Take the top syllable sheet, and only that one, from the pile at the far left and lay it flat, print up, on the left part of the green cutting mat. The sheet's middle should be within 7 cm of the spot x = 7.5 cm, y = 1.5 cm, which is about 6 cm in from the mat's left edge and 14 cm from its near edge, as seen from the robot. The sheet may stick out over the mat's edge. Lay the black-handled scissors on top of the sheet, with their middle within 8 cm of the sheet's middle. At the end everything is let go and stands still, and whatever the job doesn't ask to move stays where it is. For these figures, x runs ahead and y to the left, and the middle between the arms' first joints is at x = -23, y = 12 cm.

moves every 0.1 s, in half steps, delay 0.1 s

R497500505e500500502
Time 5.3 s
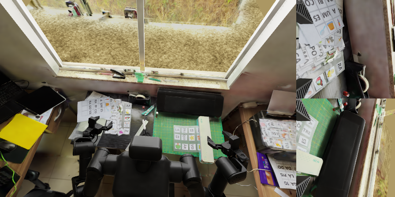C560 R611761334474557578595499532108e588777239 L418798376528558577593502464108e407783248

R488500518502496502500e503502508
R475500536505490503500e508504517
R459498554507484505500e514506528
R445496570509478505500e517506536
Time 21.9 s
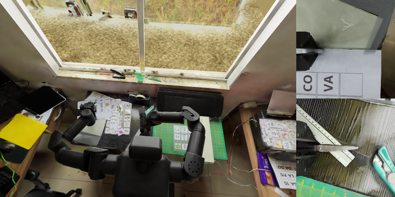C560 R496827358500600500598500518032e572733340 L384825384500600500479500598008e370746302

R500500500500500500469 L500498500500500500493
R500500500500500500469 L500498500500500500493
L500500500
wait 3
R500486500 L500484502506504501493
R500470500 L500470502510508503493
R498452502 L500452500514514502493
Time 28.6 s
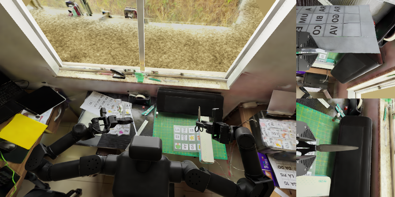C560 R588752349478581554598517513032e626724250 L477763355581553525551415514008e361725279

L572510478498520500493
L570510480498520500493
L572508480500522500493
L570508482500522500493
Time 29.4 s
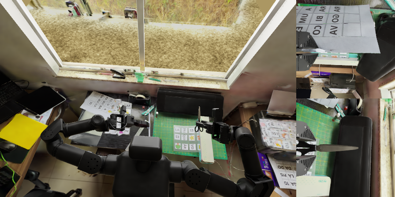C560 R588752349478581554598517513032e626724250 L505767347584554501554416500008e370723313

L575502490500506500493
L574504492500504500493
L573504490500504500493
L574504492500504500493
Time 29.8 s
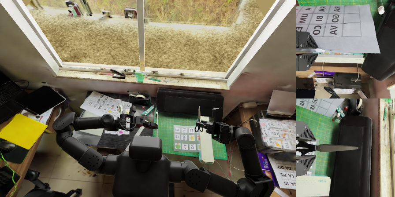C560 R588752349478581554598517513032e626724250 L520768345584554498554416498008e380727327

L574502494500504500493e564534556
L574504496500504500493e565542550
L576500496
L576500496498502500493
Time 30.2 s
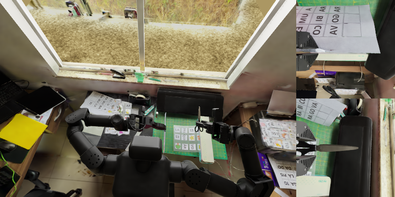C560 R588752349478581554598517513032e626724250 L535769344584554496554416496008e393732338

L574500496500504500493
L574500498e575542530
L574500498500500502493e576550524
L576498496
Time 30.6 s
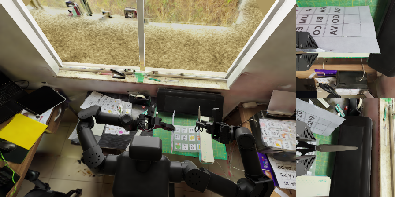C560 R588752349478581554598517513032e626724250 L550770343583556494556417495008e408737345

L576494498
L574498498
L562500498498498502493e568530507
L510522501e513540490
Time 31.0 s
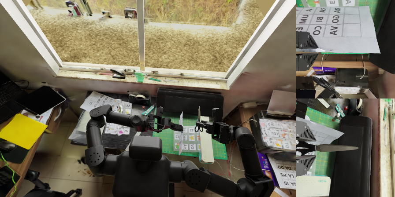C560 R588752349478581554598517513032e626724250 L564769342582557494557418494008e419741348

L466536505
L452540506
L454542500498500502493
L449544499
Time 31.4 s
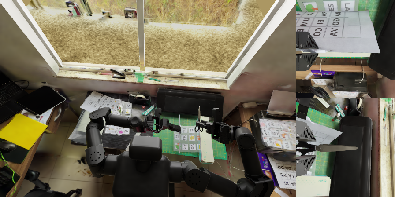C560 R588752349478581554598517513032e626724250 L557776343582557495556418495008e415746345

L446550501
L446550501498500502493e449522469
L444552502e449522467
L446548501498500502493
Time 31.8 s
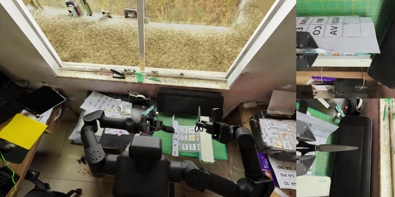C560 R588752349478581554598517513032e626724250 L545786344581558495558418495008e405748340

L446546501
L445548499
L444550502498500502493
L446550501
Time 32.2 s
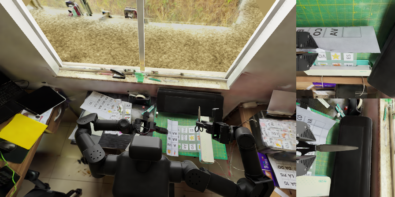C560 R588752349478581554598517513032e626724250 L535795344581558494558419495008e396749334

L444552506501498504493
L444552504e465510464
L442548502e465508462
L444542506498500502493
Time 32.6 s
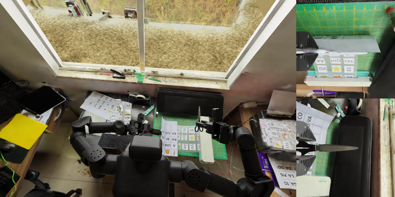C560 R588752349478581554598517513032e626724250 L523805345580560495560420494008e389749328

L448536507
L464526505
L468522502
L472518500
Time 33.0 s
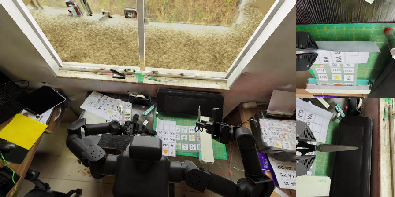C560 R588752349478581554598517513032e626724250 L515810346579560494560420494008e384748324

L472516502
L478512501
L482510502498498502493
L486510500
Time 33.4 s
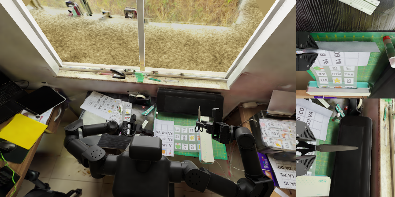C560 R588752349478581554598517513032e626724250 L511813347579561495561421495008e381747322

L488508500
L488508498
L486508500
L490508499
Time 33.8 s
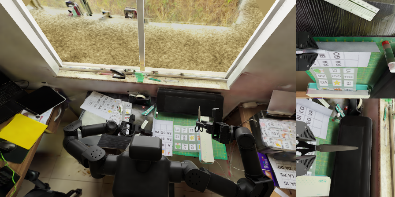C560 R588752349478581554598517513032e626724250 L508814347579561495561421495008e380746321

L494506501
hold
hold
hold
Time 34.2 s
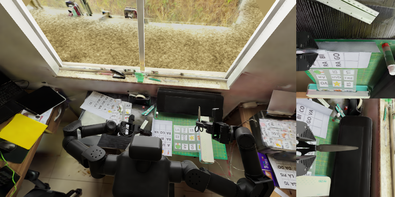C560 R588752349478581554598517513032e626723251 L508814347579561495561421495008e380746320

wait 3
R497504505e503496506
R486512516496500499490e507490519
R470526528490500499490e512478541
R451542537484498500490e512470561
R437562543482500498490e513468577
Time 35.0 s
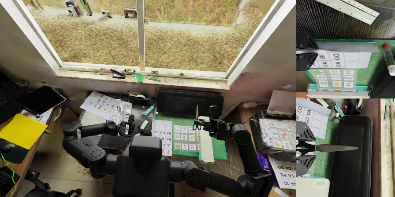C560 R583756355479584551598518511032e627720258 L508814347579561495561421495008e380746320

R425580543477500497490e509468594
R414600532473500496490e501472609
R404618519469500494490e492480620
R399632502469500492490e483492625
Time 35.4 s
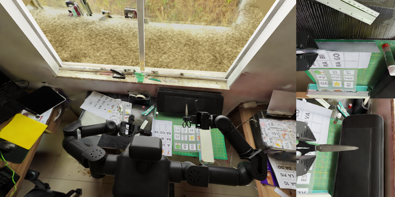C560 R567773363482591537598517506032e627715278 L508814347579561495561421495008e380746320

R399640482468500490490e471504625
R400642459466500488490e460516623
R405640440468498488490e453526615
R415630427472498488490e447534602
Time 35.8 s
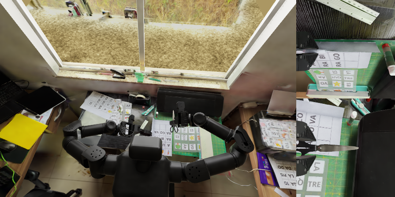C560 R547800359489598518599511501032e621717301 L508814347579561495561421495008e380746320

R428616419474498485490e445538588
R438596418478498487490e446540574
R452576426483498490490e453536555
R468556440487498492490e465530537
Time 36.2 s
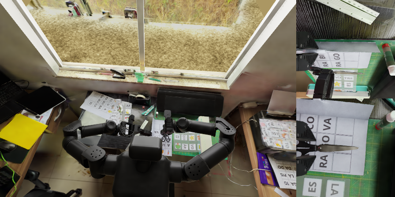C560 R535819345497600504600503500032e612723316 L508814347579561495561421495008e380746320

R483534462491498493490e477520523
R493514481e489508510
R499504494
hold
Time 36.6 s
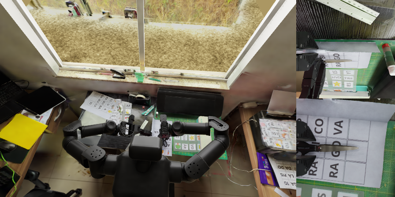C560 R532823340500600500600500502032e608726320 L508814347579561495561421495008e380746320

hold
hold
R502510498 L500500500500500500537
R502518498 L500500500500500500537
R501518496 L492504501500500500531
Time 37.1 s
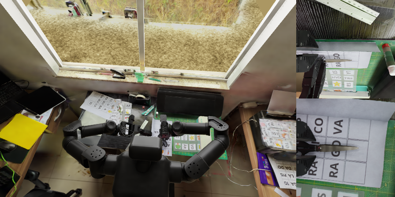C560 R533824340500600500600500501032e607726320 L508814347579561495561421495031e380746320

R501516496 L484510500500500500513
R500510498 L478514501
R500508498 L476512501
R500504498500500502518 L484508502
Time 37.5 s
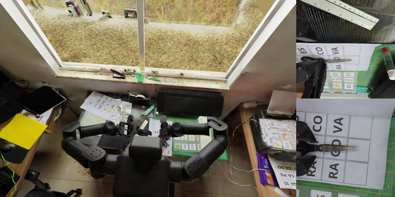C560 R533826340500600500600500501032e607727320 L504816347579561495561421495043e379746319

R500504498500500502518 L494502503
R500504498500500502516 L502500500
R500502498500500500508
hold
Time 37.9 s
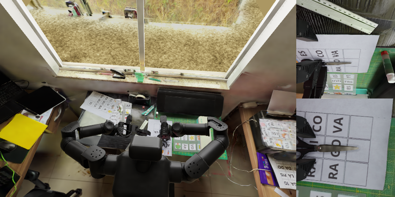C560 R533827340500600500600500501048e608727320 L503817347579562495561421496043e378745318

hold
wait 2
R504474499 L482484500
R508448499 L464470503
R521420505501500508506 L448446507503500506500
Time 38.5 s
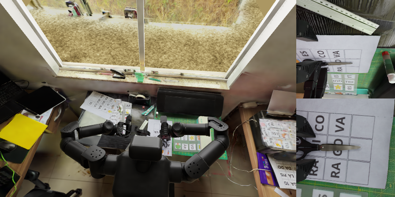C560 R534823339500600499600500501048e610725316 L499815347578562494562421496043e376742316

R531408506502500516506 L445430510503500508500
R545406508503502522514 L447418509503500510500
R549410507504502526512 L447420511504500514500
R545426508503504522513 L461430509504500512500
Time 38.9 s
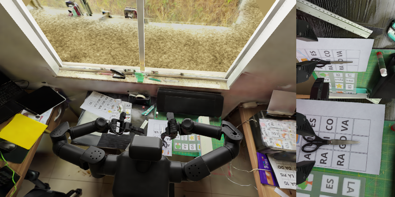C560 R541806338486599498599514502060e620719304 L488802347573568494568427496043e370734310

R538440509504504516509 L469444508505500507500
R519466507503502508505 L484470502
R507486509 L495488505
R501496504
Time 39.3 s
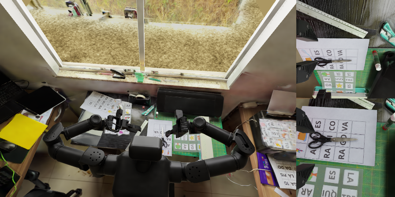C560 R546798338480598500598520501068e625717293 L484795348571571496570429495043e367730306

R501496504
R498496502
R499498504
R500498502
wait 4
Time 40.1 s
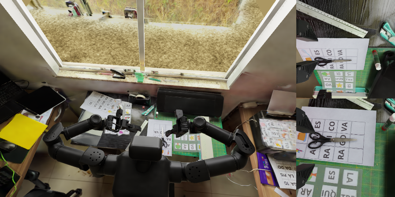C560 R546798339479598500598521501068e625717293 L484795348571571496570429494043e367730306

hold
hold
hold
hold
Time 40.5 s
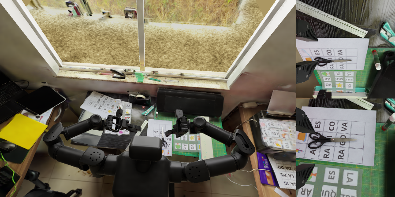C560 R546798339479598500598521501068e625717293 L484795348571571496570429494043e367730306

hold
hold
hold
hold
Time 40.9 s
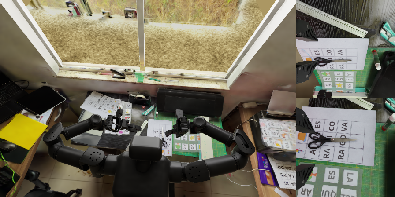C560 R546798339479598500598521501068e625717293 L484795348571571496570429494043e367730306

hold
hold
hold
hold
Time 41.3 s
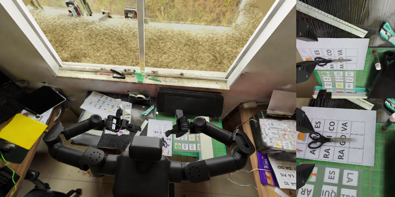C560 R546798339479598500598521501068e625717293 L484795348571571496570429494043e367730306

done
